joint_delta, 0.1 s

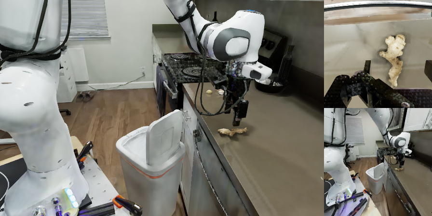R joints -18 15 2 -121 -1 137 20, 552 -162 68, 0 0 -100, 58 82 0, 80. Camera -30 -498 445, 55 69 -47, 78 -62 0

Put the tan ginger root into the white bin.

R499523502521498501479501
